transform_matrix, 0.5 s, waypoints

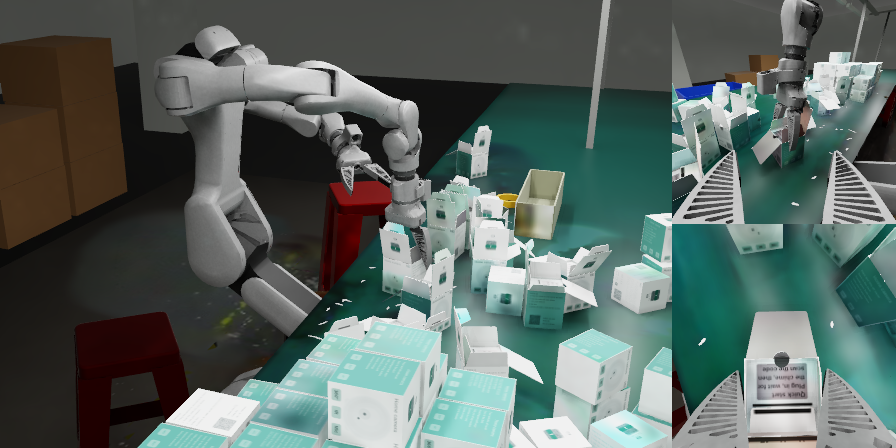R 463 142 84, 4 14 -99, 95 -31 0, 106. L 306 309 213, 63 -70 -34, -75 -67 0, 118. Camera 909 -1670 861, -32 88 -34, 94 34 0
right matrix: 0.307 0.951 0.042 0.463 0.940 -0.310 0.139 0.142 0.145 -0.003 -0.989 0.084; gripper: 0.106
left matrix: 0.225 -0.747 0.626 0.306 -0.250 -0.665 -0.703 0.309 0.942 0.002 -0.337 0.213; gripper: 0.118

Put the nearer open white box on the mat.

right matrix: 0.306 0.951 0.048 0.464 0.941 -0.310 0.135 0.141 0.143 0.004 -0.990 0.082; gripper: 0.089
left matrix: 0.225 -0.747 0.625 0.306 -0.251 -0.665 -0.704 0.309 0.941 0.001 -0.337 0.213
